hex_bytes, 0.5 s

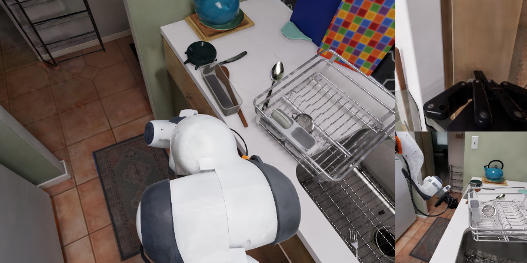R 87 844 505, 68 65 34, -57 76 -30, 4. Camera 999, 0 85 53, 100 0 0

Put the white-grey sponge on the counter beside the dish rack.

8E954E39E67A7957D8BF9
